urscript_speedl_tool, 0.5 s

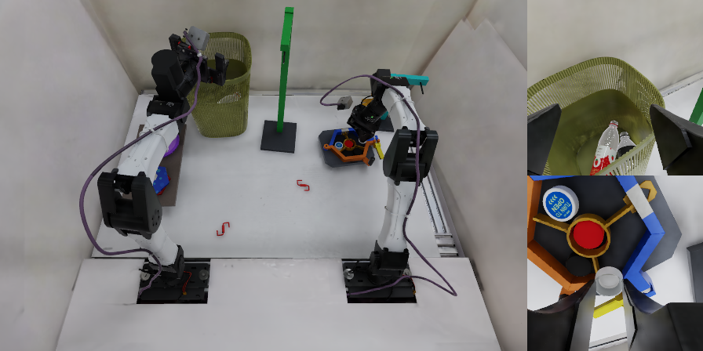R 358 858 659, -24 96 12, 46 0 89, 28. L -145 557 711, 41 -8 91, 91 13 -40, 90. Camera 943, 0 87 50, 100 0 0

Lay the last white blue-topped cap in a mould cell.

speedl(in_tool([-0.001, 0.002, 0.002, 0.00, 0.00, 0.00]), a=5) # right
rq_move(206) # right
speedl(in_tool([0.000, 0.000, 0.000, 0.00, 0.00, 0.00]), a=5) # left
rq_move(0) # left
